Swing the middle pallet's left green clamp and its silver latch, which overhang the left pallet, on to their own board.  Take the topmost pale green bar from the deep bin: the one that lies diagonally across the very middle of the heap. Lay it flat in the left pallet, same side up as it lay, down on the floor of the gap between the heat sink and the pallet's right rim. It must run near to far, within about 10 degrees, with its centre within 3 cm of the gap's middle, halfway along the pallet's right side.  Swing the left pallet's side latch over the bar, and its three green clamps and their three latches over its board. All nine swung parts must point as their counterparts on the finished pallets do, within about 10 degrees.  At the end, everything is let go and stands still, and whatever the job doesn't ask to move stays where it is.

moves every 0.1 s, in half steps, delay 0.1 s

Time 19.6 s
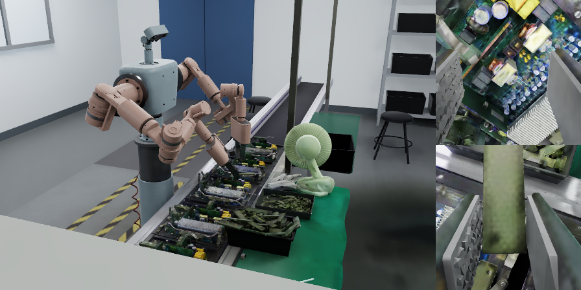C520 R520681664559581506503505400021e455628592 L527683715501600499537499407042e521636774

R493504527502486501490 L498496494500494500500
R493504527501486502490e505482496 L498494494500492500500
R495502518500490500490e509476495 L499496496
R497500518500490500490 L501496496500496500500e509488502
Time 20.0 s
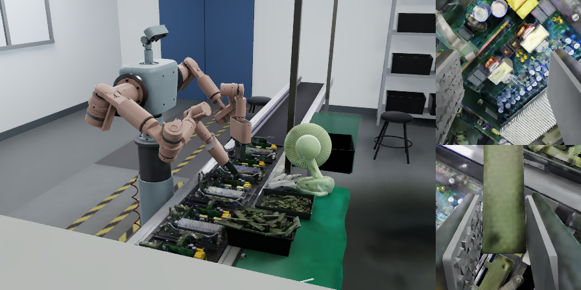C520 R518681670557581513515505401021e456626592 L527683714501600499542499409042e521636773

R496502524502486501490 L501496496500494500500e509488502
R496502528502484501490 L501494496500494500500
R496502528502486501490e506484498 L499496496500492500500
R497502526501486502490e508480498 L498496494500494500500
